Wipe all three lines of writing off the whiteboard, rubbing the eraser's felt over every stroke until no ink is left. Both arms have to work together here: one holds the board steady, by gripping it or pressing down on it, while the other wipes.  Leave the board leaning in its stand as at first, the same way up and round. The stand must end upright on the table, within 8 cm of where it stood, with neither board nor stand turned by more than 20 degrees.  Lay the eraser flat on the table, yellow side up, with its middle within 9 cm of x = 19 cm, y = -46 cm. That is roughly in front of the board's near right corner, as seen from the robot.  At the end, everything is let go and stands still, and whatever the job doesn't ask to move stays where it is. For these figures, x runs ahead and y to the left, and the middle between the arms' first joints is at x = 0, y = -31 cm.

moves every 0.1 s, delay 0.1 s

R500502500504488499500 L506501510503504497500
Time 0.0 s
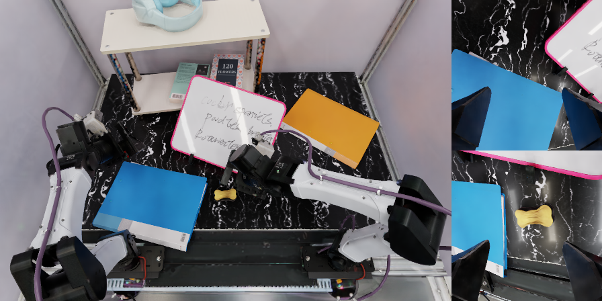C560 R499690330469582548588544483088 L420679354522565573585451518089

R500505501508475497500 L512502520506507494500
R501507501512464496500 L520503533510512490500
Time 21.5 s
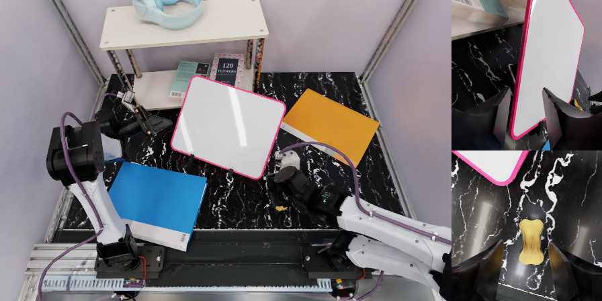C560 R534697328479573565596503528055 L444687389582505557541426447040

R511495488495501494500
R509501491496502495500
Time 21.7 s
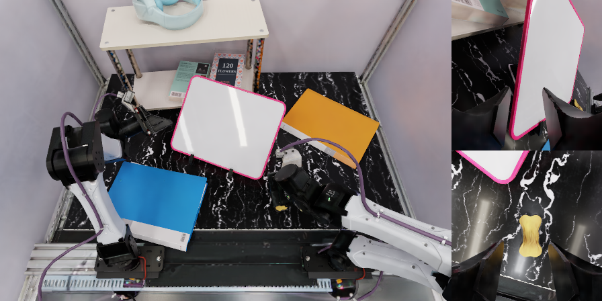C560 R534694326480574564596502528055 L444687389582505557541426447040

R506502494497502497500
R503499496
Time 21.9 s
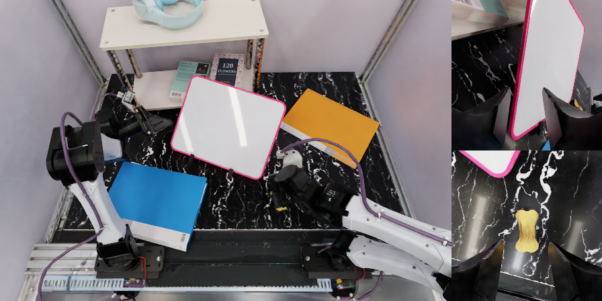C560 R536695325482576563596500528055 L444687389582505557541426447040

R502499498
R501498499
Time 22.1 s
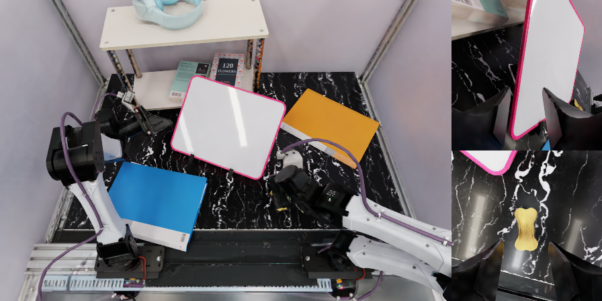C560 R536695325482576562596500527055 L444687389582505557541426447040

R501499499
hold
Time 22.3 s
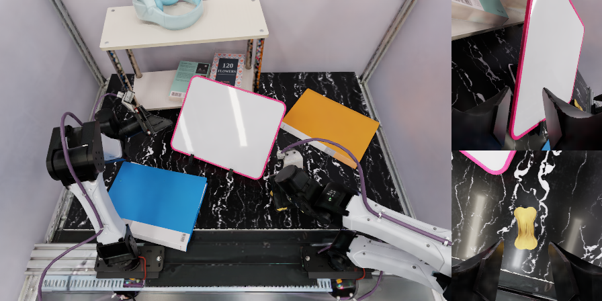C560 R536695325483577562596500527055 L444687389582505557541426447040

hold
hold
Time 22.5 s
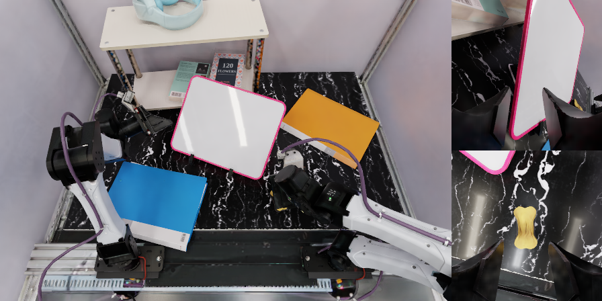C560 R536695324483577562596500526055 L444687389582505557541426447040

hold
hold
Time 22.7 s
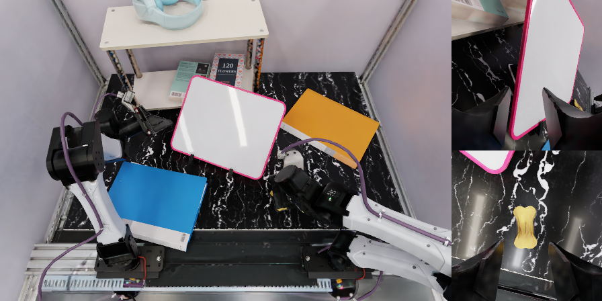C560 R537695324483577562596500526055 L444687389582505557541426447040

hold
hold
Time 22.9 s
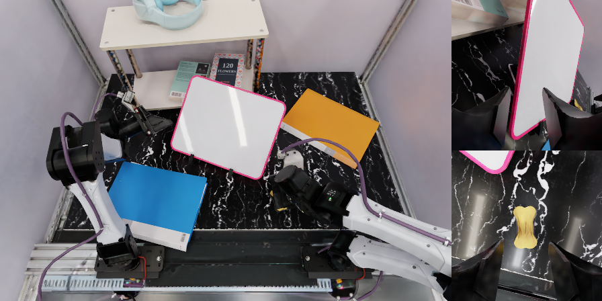C560 R537695324483577562596500526055 L444687389582505557541426447040

hold
hold
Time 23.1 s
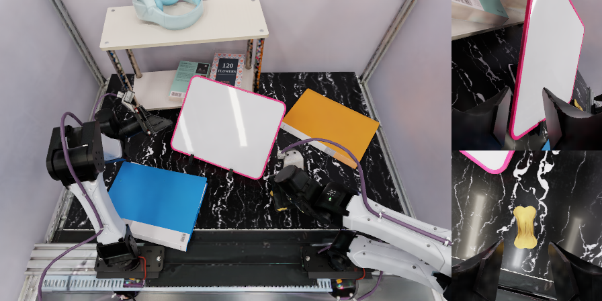C560 R537695324483577562596500526055 L444687389582505557541426447040

hold
hold
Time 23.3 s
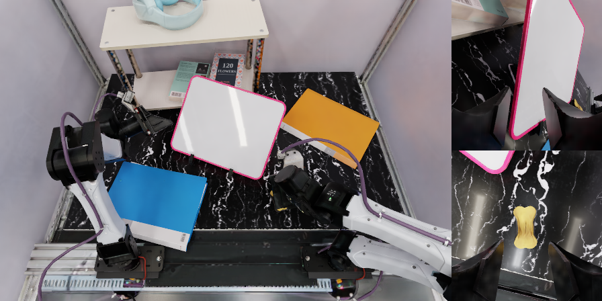C560 R537695324483577562596500526055 L444687389582505557541426447040

hold
hold
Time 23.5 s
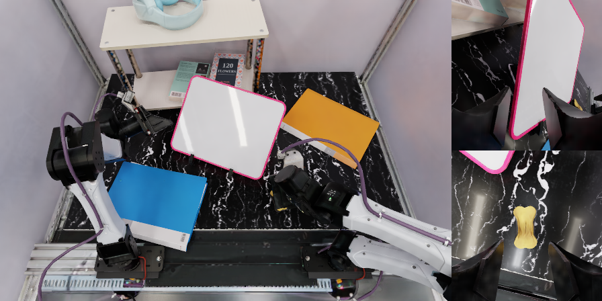C560 R537695324483577562596500526055 L444687389582505557541426447040

hold
hold
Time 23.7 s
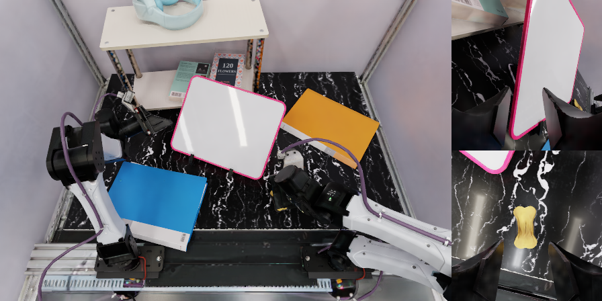C560 R537695324483577562596500526055 L444687389582505557541426447040

done
